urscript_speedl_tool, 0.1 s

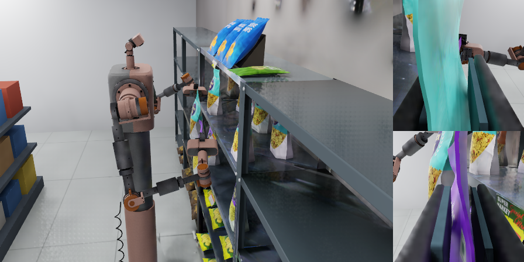R 28 623 1645, 0 -16 99, 100 -2 -1, 10. L 2 506 1982, 11 0 -99, -99 -6 -11, 11. Camera 654, 0 34 94, 100 0 0

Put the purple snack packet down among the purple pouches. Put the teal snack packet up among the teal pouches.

speedl(in_tool([-0.064, -0.001, -0.010, 0.00, 0.00, 0.00]), a=5) # right
rq_move(255) # right
speedl(in_tool([0.053, 0.000, 0.003, 0.00, 0.00, 0.00]), a=5) # left
rq_move(255) # left
